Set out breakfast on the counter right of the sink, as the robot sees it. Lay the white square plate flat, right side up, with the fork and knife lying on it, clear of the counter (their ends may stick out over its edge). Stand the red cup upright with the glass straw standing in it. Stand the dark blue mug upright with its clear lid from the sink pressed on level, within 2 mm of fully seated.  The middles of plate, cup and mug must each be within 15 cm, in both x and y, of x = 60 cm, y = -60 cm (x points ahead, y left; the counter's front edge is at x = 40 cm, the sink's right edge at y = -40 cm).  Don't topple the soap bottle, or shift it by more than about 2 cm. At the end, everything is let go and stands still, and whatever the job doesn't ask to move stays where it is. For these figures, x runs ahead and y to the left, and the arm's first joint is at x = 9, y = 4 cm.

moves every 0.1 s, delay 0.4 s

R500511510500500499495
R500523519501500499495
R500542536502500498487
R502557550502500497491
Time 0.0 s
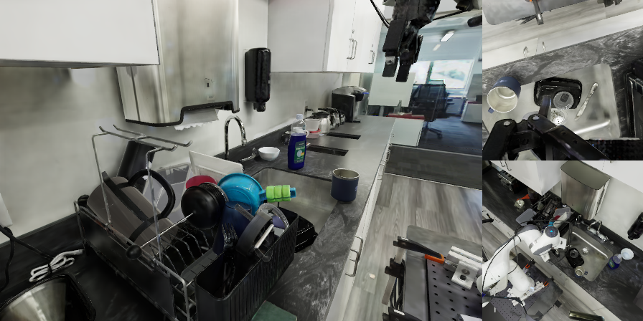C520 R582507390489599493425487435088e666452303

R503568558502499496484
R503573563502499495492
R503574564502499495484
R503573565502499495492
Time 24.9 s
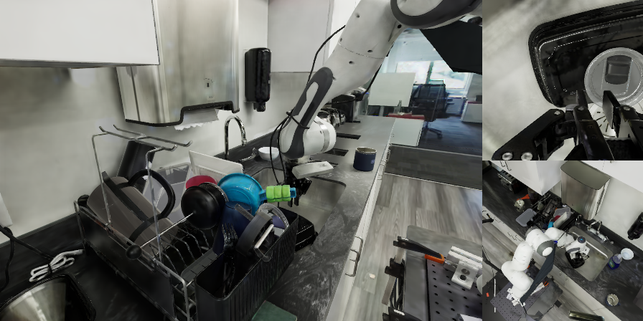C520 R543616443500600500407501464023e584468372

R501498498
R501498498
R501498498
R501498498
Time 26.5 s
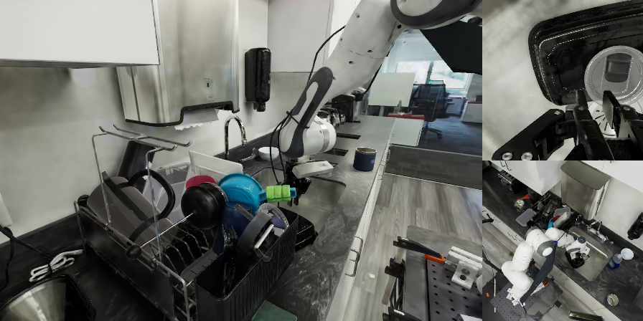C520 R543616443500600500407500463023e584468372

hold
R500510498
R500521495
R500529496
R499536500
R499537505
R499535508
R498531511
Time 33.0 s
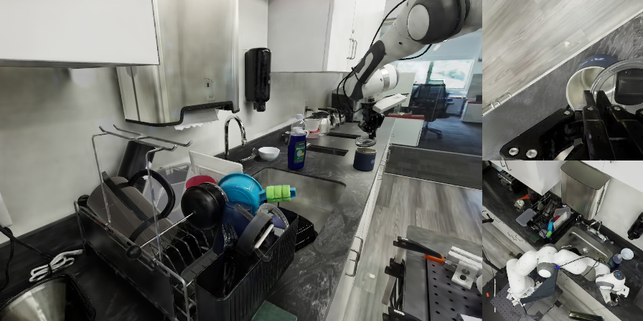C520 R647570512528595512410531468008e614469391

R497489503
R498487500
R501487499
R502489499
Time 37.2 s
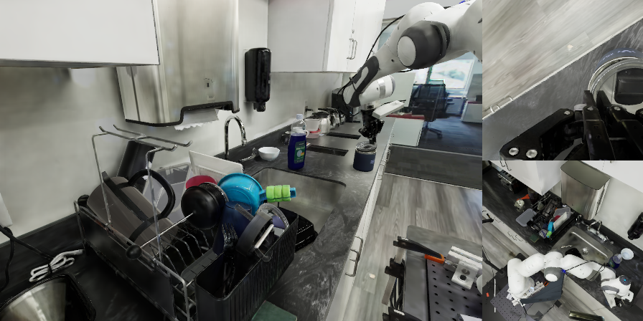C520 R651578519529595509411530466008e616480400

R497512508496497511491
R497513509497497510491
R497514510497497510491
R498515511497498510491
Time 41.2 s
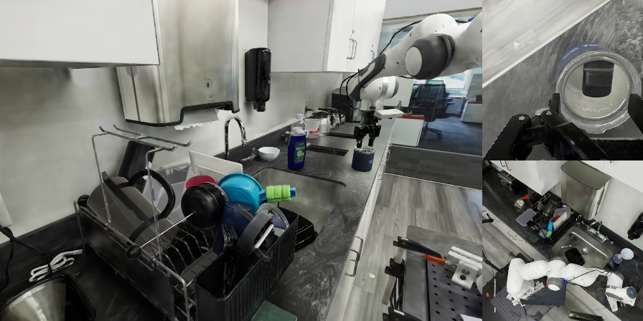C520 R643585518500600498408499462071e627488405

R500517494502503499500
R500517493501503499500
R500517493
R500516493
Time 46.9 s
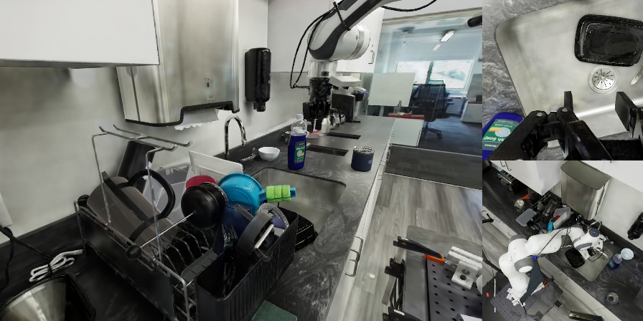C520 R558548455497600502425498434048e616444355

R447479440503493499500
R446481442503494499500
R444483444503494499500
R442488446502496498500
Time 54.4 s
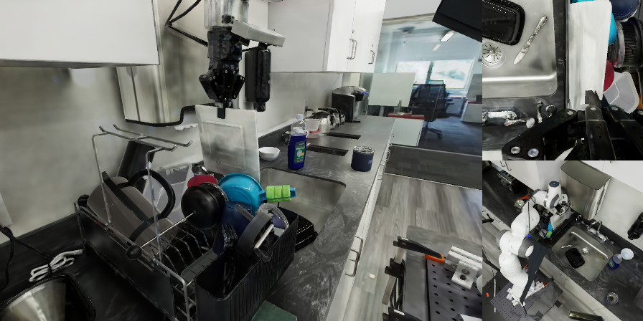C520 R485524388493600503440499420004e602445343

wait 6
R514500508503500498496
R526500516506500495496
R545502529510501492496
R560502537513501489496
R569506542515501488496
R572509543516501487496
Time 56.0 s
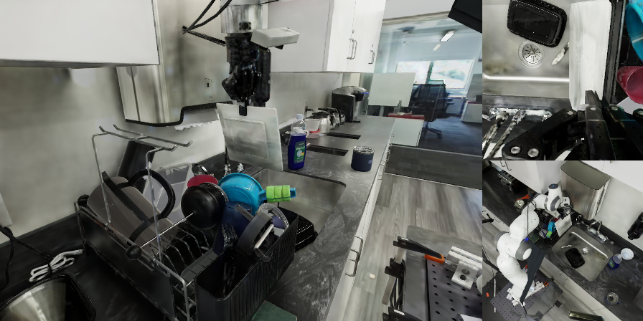C520 R500524401504598519441518421004e607443342

R552542544517499489496
R550543545517498489496
R549544545517498488496
R548544545516499488496
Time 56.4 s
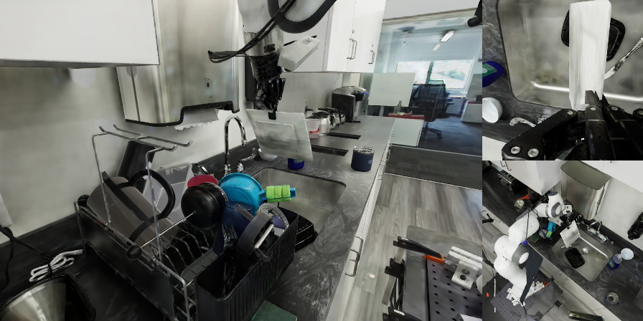C520 R520530416520591536445541428004e612442340

R546546546516499488496
R545547547515499488496
R543549548515498488496
R541550549515498488496
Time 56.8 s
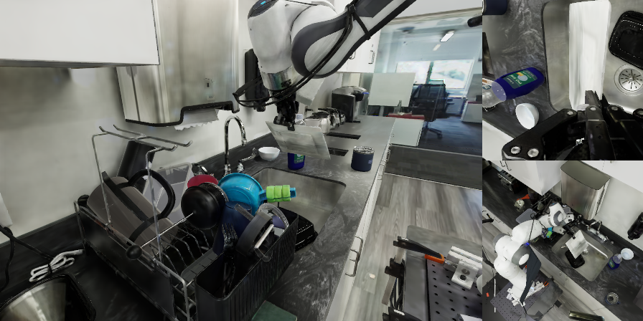C520 R537541430532579552451561438004e612442342

R538552550514499488496
R536554551513499488496
R533555552513499488496
R531555555513499488496
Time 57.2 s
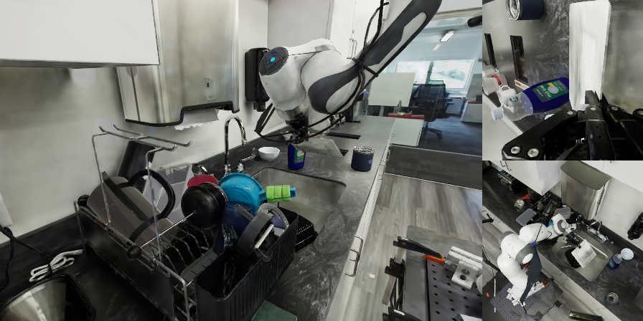C520 R552553444542563565461578451004e607444348

R528555557513500488496
R528554559514500487496
R528554560514501487496
R528554560515501486496
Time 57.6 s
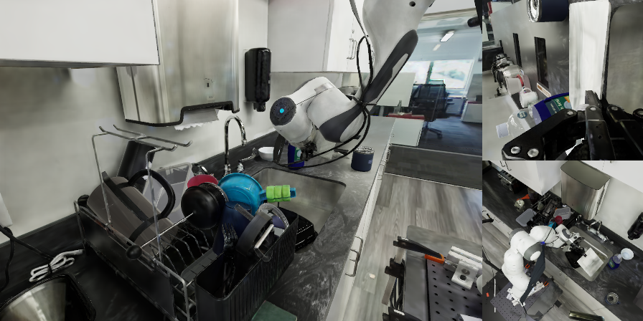C520 R564567458548548574470588463004e598451358

R528554560515501486496
R528553560515500486496
R522550548512500488496
R516547537509500491496
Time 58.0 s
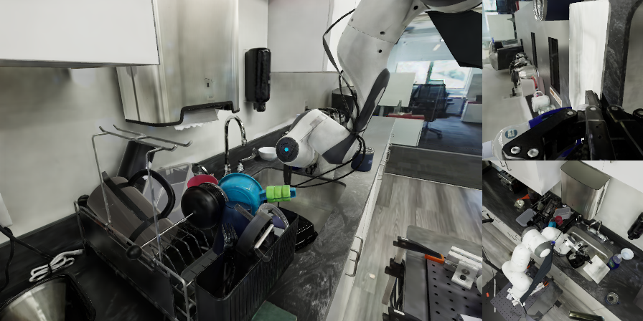C520 R574582474552533579478594474004e587464370

R509539525506500493496
R505531517504499494496
R504520512503499495496
R505513510503499495496
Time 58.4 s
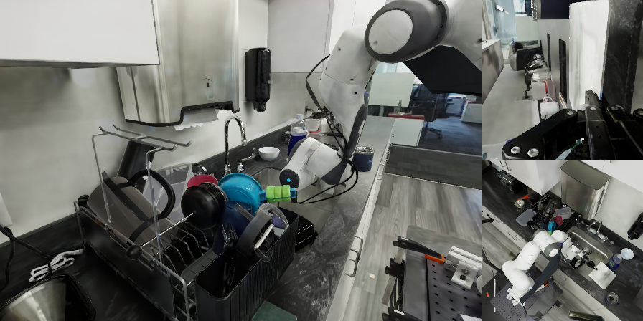C520 R582598488555519581487598485004e579482381

R506506508503500496496
R506504506501500496496
R506504504501500497496
R506504502501500497496
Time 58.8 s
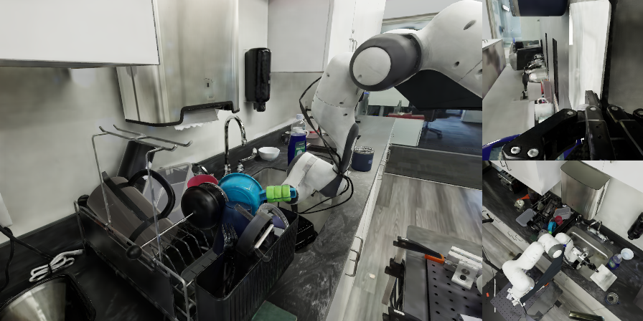C520 R583608492556516582489599488004e576493385

R506504501500500497518
R506504501500500496518
R506503501500500497518
R504503500500499497514
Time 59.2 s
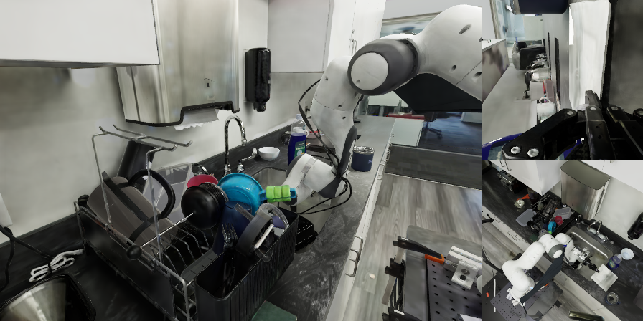C520 R583608494556515582489599489004e575495386

R501503499500499498505
R498503498
R497503498
R498502498
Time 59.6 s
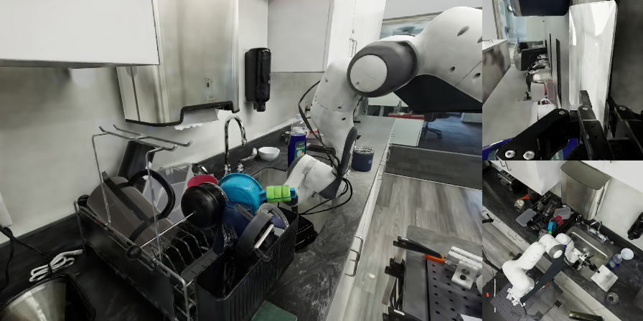C520 R584608494556513582491599490019e575496386

hold
hold
hold
hold
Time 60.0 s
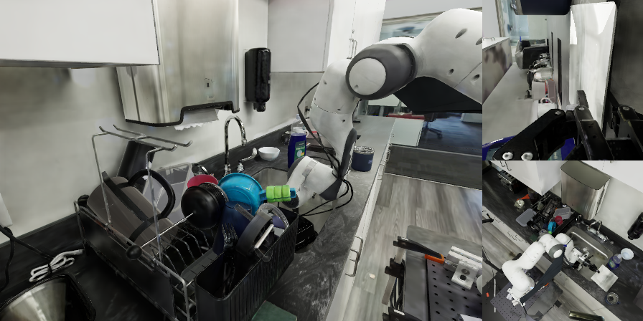C520 R584609494556512582492599490022e574497385

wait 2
R494499490
R488498480
R478496467498501502500
R471495455496503504500
R461493444490507513500
R454491438483511521500
R450489436478513527500
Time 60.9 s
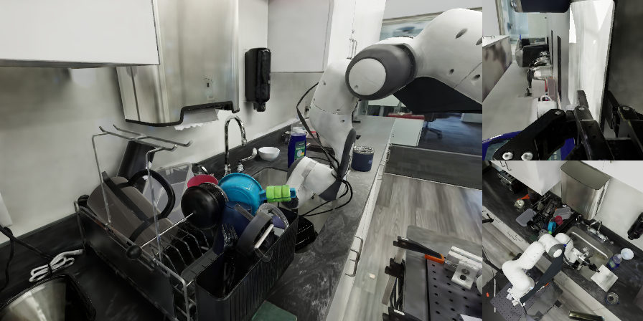C520 R582609493555512583493599490022e574497384

R448488437474513531500
R449489437473513533500
R450491437473513534500
R449496435473513534500
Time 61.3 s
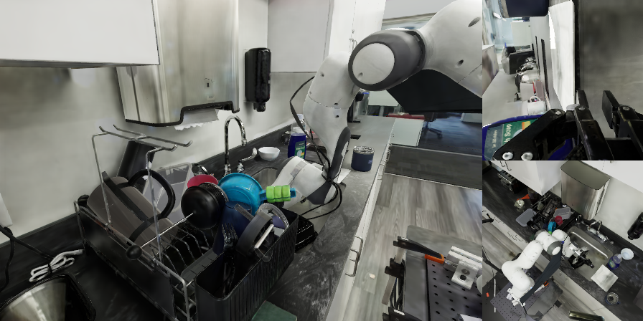C520 R569611479558526578480596483022e572492380

R447500434473513534500
R443507432474513533500
R440511432474512533500
R438517432475512532500
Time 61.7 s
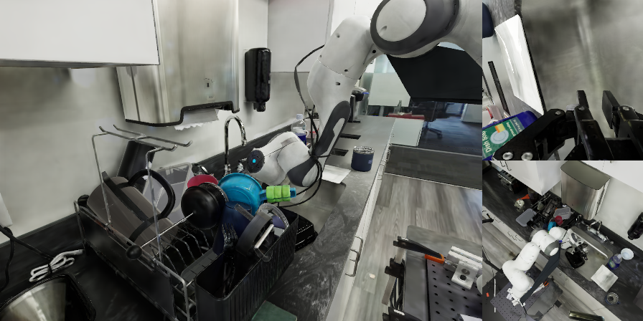C520 R551610462553561559447578467022e579479378

R437521433476512532500
R438524436477512530500
R438528438478511529500
R447526449481509525500
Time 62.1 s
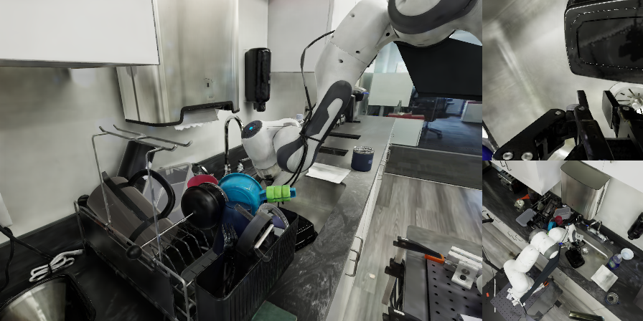C520 R533613443534588533420546460022e585473379

R456522458484508521500
R472513474489505514500
R483505485493503508500
R491499493496501505500
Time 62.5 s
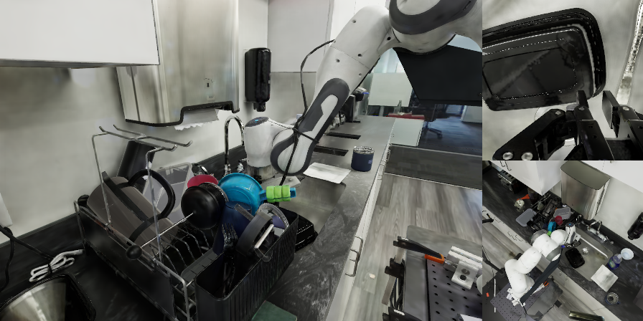C520 R515620424509599510407511464022e588475383

R492496497498501504500
R493495497498500503500
R494496497498500503500
R496497497
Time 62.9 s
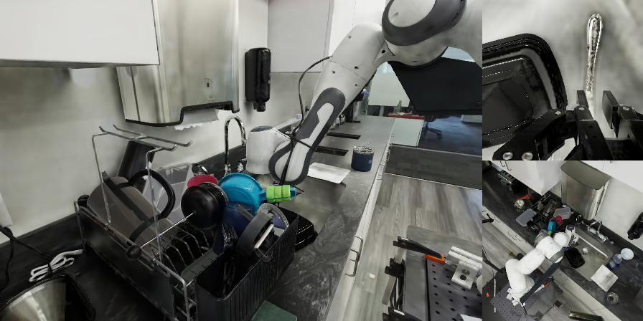C520 R507626417497600499405497469022e588480387

R498498499
hold
hold
hold
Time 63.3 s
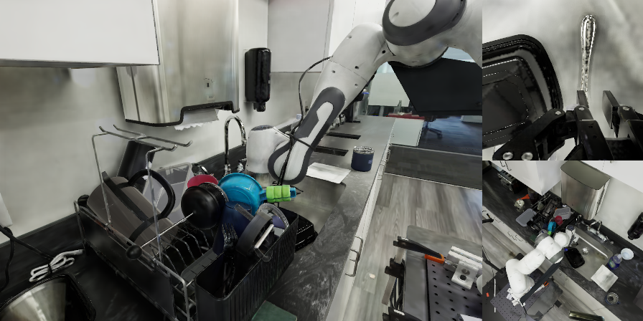C520 R506625416494600498405494470022e589480388

R501501498
R501501498
hold
hold
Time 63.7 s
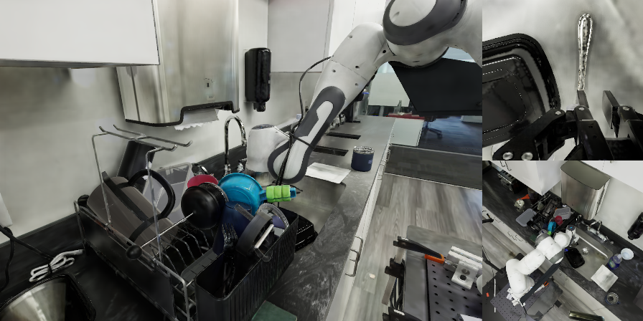C520 R505624416493600497405493469022e589480388

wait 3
R499510501501501500509
R499521501501502500509
R499533501501502499511
R498541502501503499500
R496541504502503499500
R494538506502503499500
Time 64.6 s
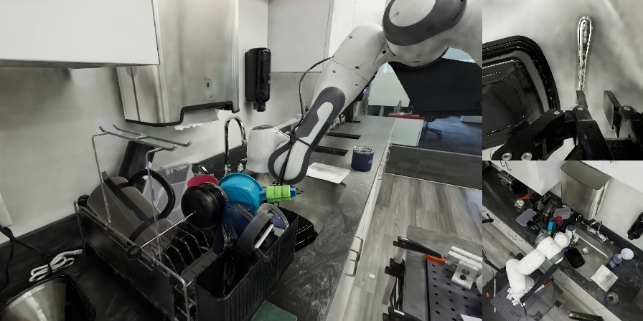C520 R505625416493600497405492469027e589481388

R494532508503502499500
R494527509503502499500
R494522510503501499500
R495519509503501499500
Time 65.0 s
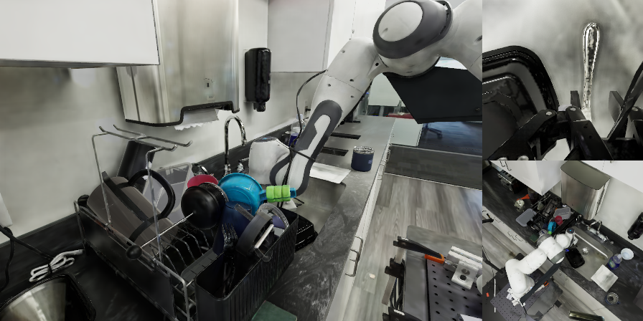C520 R506635414493600495405492471035e586486390

R495514509503501499500
R496509509504501499500
R496506509504501498500
R497504508504501498500
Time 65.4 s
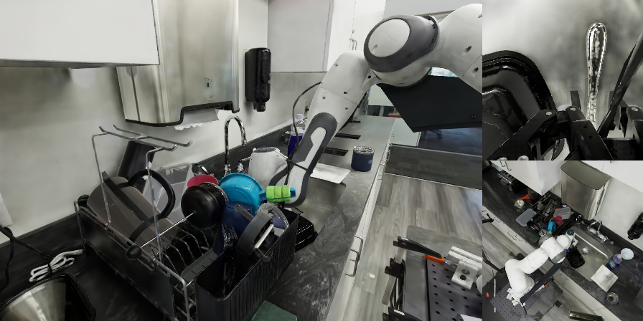C520 R506642414493600495405491471035e583492391

R497503508504501498500
R498503507503501498500
R499503506503500498500
R499503504
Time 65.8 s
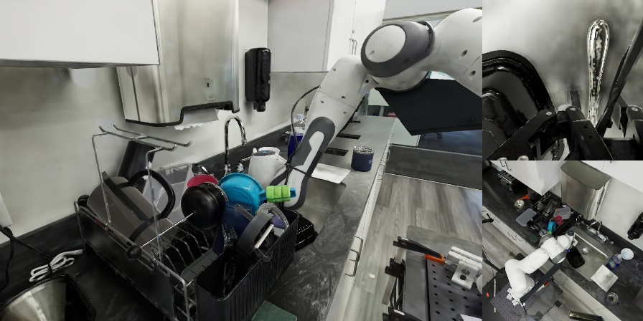C520 R506644414492600495405491472035e583494391

R501502502
hold
R502500500
R502499500
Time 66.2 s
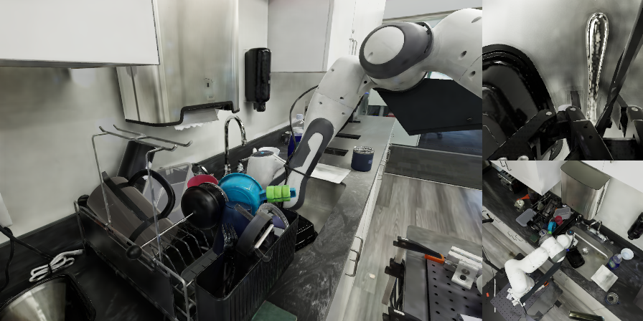C520 R505645415493600498404493472035e581494391

R502499500
hold
hold
hold
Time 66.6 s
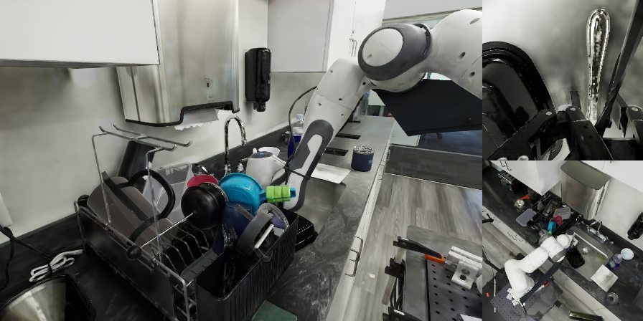C520 R505645416493600498404493472035e581495390

hold
hold
hold
hold
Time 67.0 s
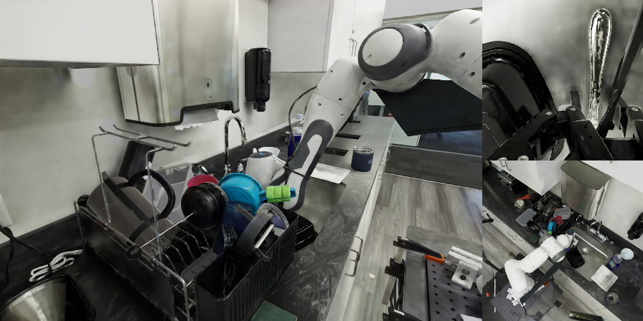C520 R505646416494600498404494472035e581495390

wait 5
R500501499
R500504499
R500506499
R500508499499501501500
R499508499
R499508499
R499507500
R498507500
R498506500500500501465
R498507500500500501465
R498507499500500501468
R499504498500500501477
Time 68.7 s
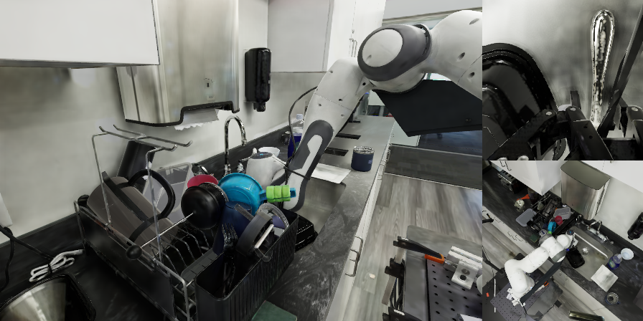C520 R505646416495600498404494472035e581495390

R499504498500500501486
R499504498500500501489
R499493498500500501489
R499483498500500500489
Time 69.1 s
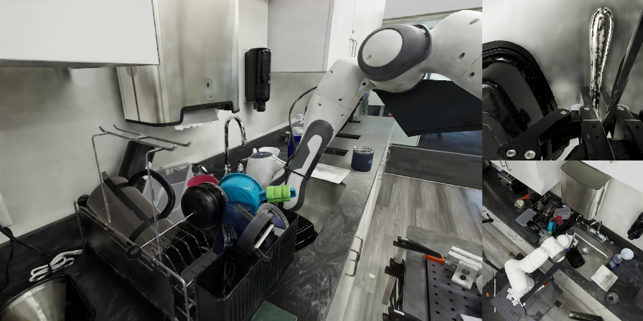C520 R505646416494600498404494472012e581495390

R499467498500500498490
R500451498501500496490
R503443499501500494490
R506441498502500493490
R509454495501500494490
R511469493500500496490
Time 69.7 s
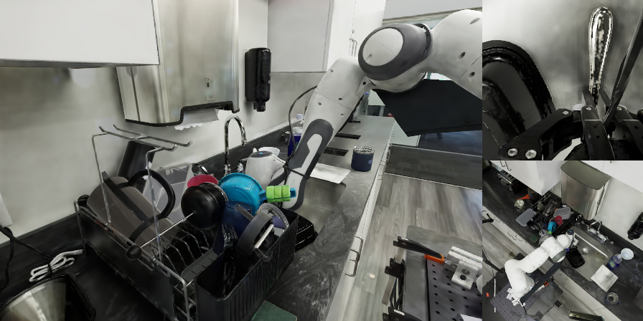C520 R504644416494600498404494472011e581494390

R512482492500501497490
R511490492
R510491493
R508490495
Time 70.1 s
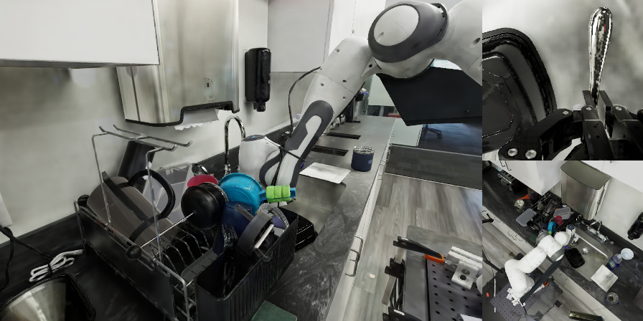C520 R502632418498600500404498472011e582487387

R507489497
R506490499
R504493500
R502497500
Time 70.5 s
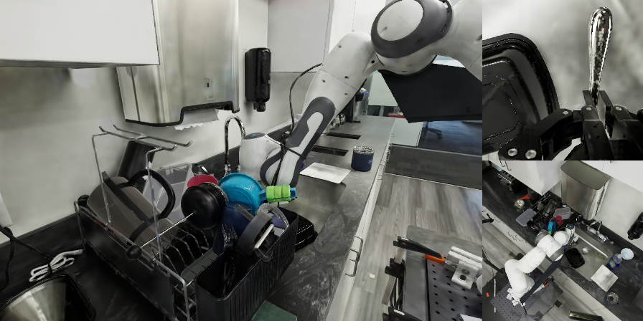C520 R504631416499600499404499472011e583485387

R501501501
R500503501
R499504501
R498503501
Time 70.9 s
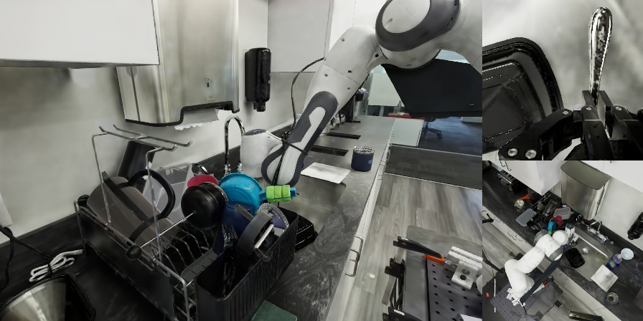C520 R505628416500600500404500472011e584482385

R497503501
R497503500
R497503500
R497503500
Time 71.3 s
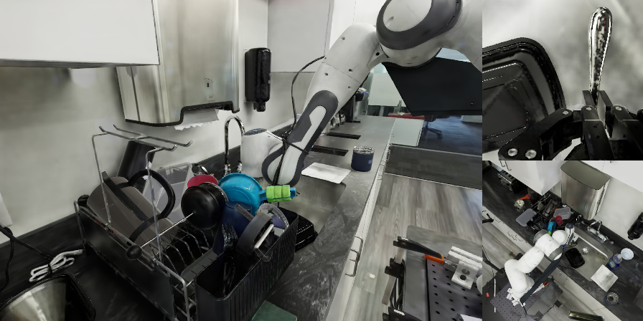C520 R506628416501600500404501472011e583481385

R497503501
R497503501
R497502501
R497501502
R497501502
R498500501
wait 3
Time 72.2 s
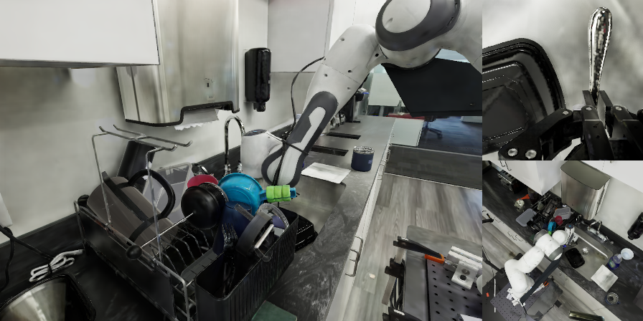C520 R506628416501600500404501472011e583482385

R504486504500501500490
R509473508500503500490
R517451514500506500490
R526433519500507499490
R538422521499508498490
R546418521499508498490
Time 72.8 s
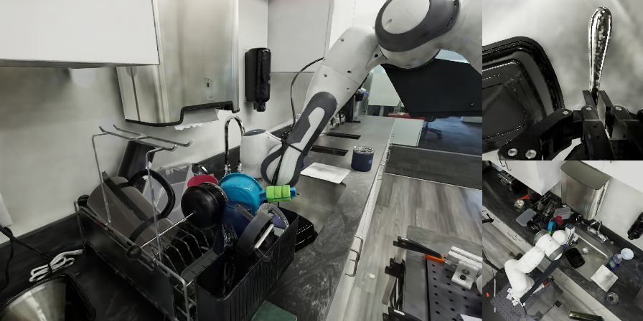C520 R505628417500600500404500473011e584481385

R558431525499510498490
R566446529499512498490
R573468533499513498490
R575483536498514498490
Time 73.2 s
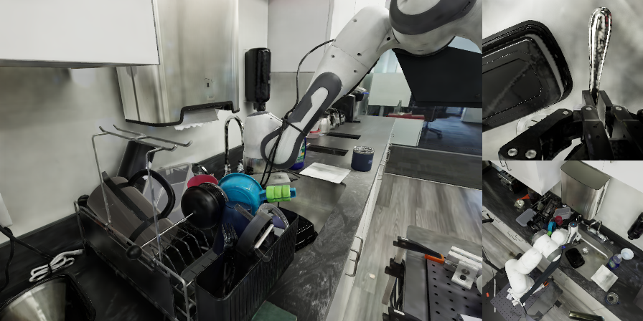C520 R508613425498600501401499483011e590473383

R576493538498514498490
R574497540499515498490
R571497541499515498490
R568496541499515499490
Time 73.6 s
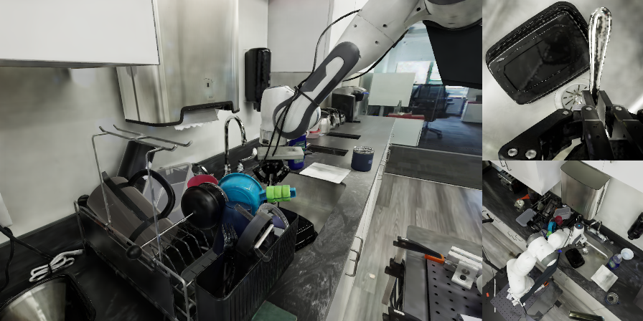C520 R523598437498600501400498498011e600463380

R566494542499514500490
R565493545500514500490
R564494547500515500490
R563495547499515500490
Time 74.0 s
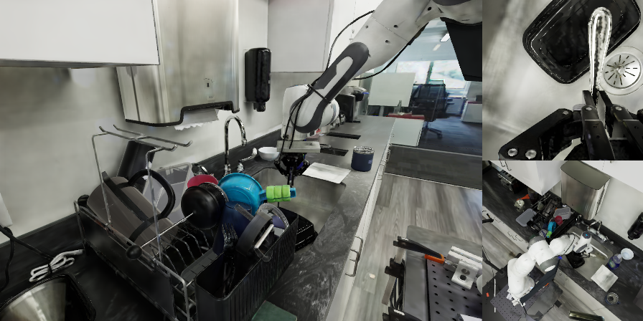C520 R544598452500600500401500517011e607462382

R562497547499515500490
R561500548498515500490
R560502549498515500490
R560504550497515500490
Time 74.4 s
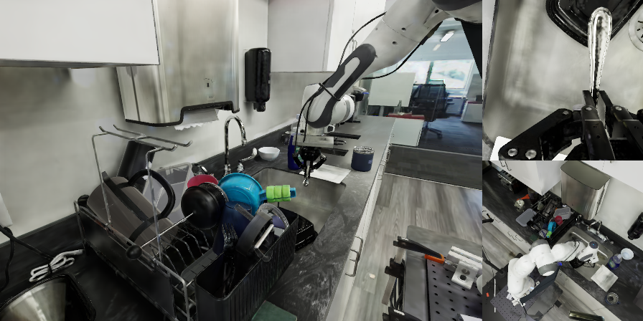C520 R563597467500600501406500534011e613462385

R556508548497514500490
R553511546497513500490
R536522532498508500490
R520531518498504500490
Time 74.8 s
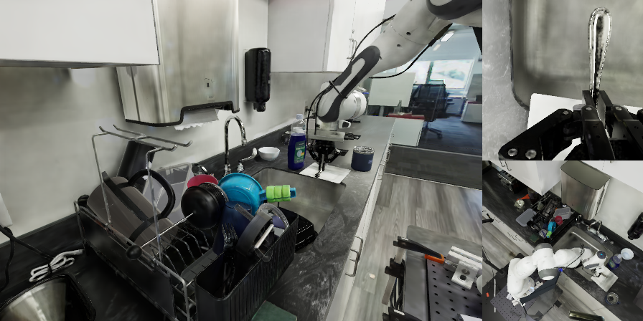C520 R582596482500600502414499551011e617465389

R506532507
R499528503
R499517504
R500508504
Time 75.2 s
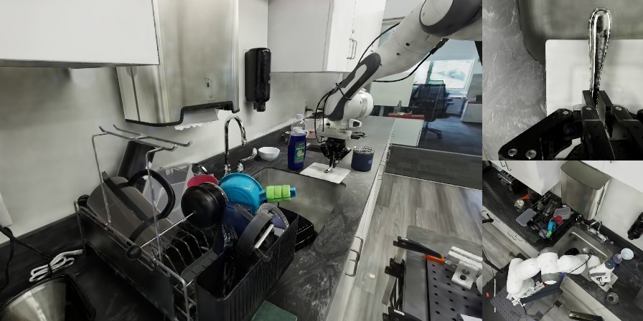C520 R598599494501600502422500562011e621471394

R501502504
R502499504
R502499503501499501519
R502500502500499501519
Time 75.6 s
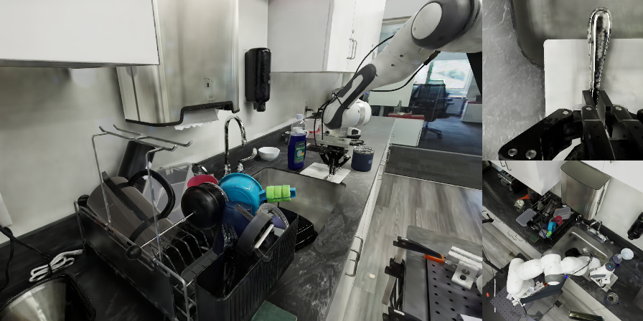C520 R598607495501600499422501563011e620476398

R503500501500499500519
R503501500500499500510
R502501500
hold
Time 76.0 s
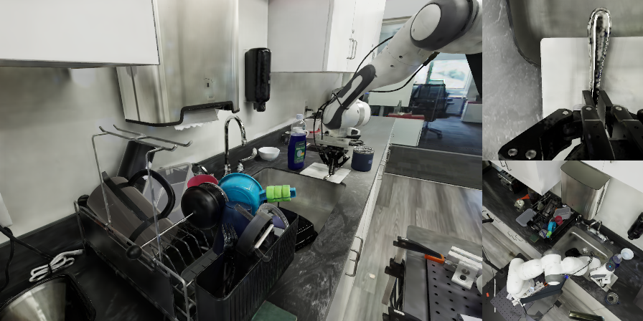C520 R598607495501600500422501563015e620476398

hold
hold
hold
R500485499
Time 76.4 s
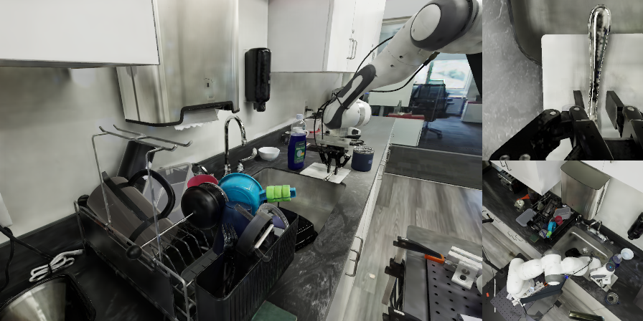C520 R598607496501600500422500563029e620476398

R500470500
R491450491501495501500
R482435480502490501500
R465433458503480501500
R451439439504472502500
